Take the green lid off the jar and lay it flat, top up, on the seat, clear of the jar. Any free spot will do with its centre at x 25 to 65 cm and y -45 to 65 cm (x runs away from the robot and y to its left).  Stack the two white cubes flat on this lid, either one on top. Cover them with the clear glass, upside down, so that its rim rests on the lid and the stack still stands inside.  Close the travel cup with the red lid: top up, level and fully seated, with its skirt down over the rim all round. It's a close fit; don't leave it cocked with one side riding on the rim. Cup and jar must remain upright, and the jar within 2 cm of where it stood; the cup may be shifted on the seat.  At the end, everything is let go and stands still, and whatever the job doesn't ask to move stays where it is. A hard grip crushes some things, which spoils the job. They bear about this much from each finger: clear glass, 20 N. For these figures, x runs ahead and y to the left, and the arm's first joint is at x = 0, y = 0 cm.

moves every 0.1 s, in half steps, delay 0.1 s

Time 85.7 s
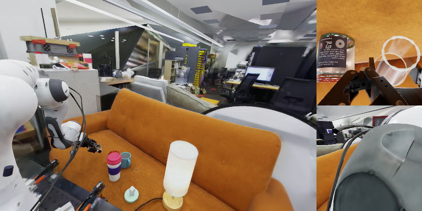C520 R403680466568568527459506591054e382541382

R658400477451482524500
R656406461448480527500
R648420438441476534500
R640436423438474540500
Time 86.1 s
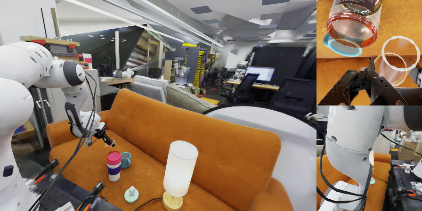C520 R429667466559579515450521584054e400523387

R631454406433474547500
R630466398433472553500
R622482386432470557500
R618494376430468560500
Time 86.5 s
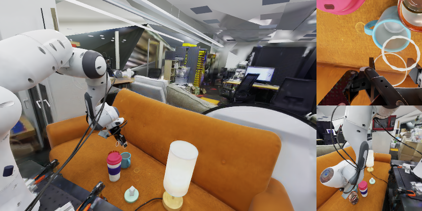C520 R455661451538592489433535565054e429511382

R602510366433468561500e632520449
R588524363435468563500e609546456
R566544364439468562500
R547564365441468562500
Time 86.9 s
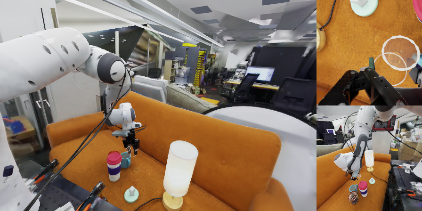C520 R472661427516591461414532540054e448513375

R530582368449470561500
R518594370453474560500
R508592387462480553500
R501584405469484545500
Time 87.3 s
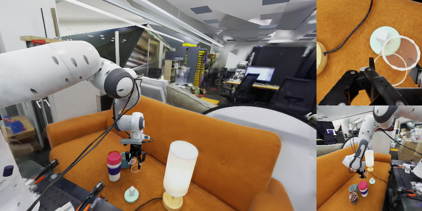C520 R477669406503581441404519521054e456522371

R498564438477490536500
R498544462484494527500
R498526488491500518500
R500512502496502513500
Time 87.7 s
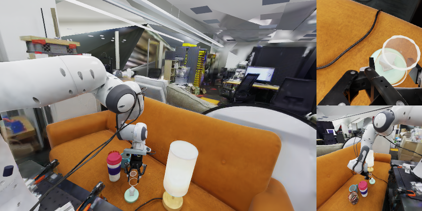C520 R477679394496572431401506512054e458533370

R499506508498504511500
R500504510499504508500
R497504509499504508500
R497506507499504508500
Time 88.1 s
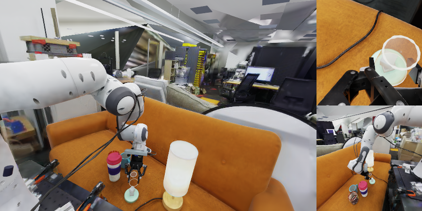C520 R477679394495572431401504511054e458535370

R499506506499504506500
R501506506
R503504506
R501502504
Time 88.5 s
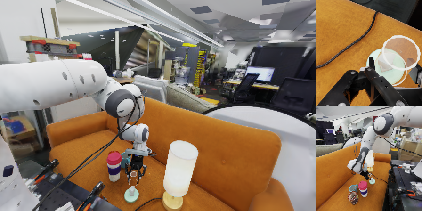C520 R477680394492571430401501513054e458537369

hold
hold
hold
hold
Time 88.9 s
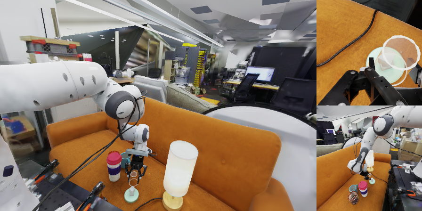C520 R477680395492571430401501513054e458538369

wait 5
R500498486
R498498474
R496504462
R495510456
R499522466
R502532477
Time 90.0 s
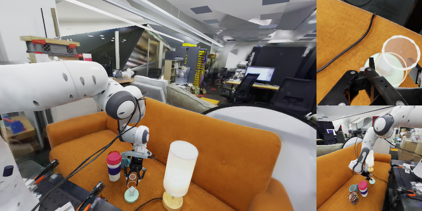C520 R475681390489570430401499514054e459538368

R508542489503498493500
R510552496503498493500
R510554498503496493500
R514554502503496493500e475544510
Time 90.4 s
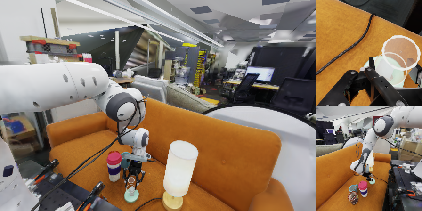C520 R474685388488570430401498515054e460540368

R517550505503496491500e474542512
R515546508503496493500
R512540512503496493500
R512536512503496495500
